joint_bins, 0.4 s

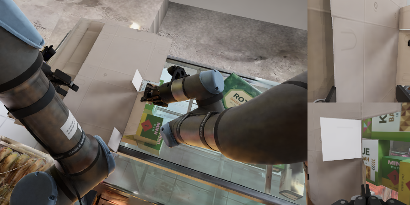R joints -43 -129 -113 10 123 55, 447 192 36, -4 75 -66, 4 -66 -75, 2. L joints -31 -104 -117 -87 66 64, 373 456 62, 5 -71 -71, 4 -71 71, 87. Camera 5 -2 811, 49 17 -86, 32 -95 0

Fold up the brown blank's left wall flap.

128 128 128 128 128 128 0 125 136 128 120 126 126 254
